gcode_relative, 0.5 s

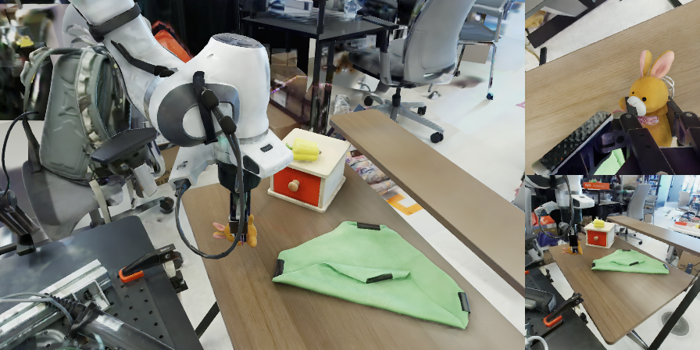R 473 104 84, -3 0 -100, 47 88 -2, 30. Camera 265 -365 579, 39 71 -59, 88 -48 0

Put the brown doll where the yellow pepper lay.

G91 G1 X-5.4 Y29.2 Z-40.0 A-0.2 B-0.1 C0.1 S0.0
